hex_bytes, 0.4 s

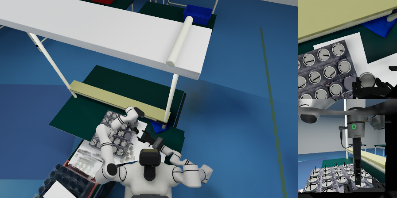R -51 1211 445, -80 18 58, 59 0 81, 61. L -107 1224 479, 0 100 0, 78 0 -62, 47. Camera 1387, 1 84 55, 100 -1 0

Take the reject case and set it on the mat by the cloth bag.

80080080080080080000082782A7D67EB80578E6BC
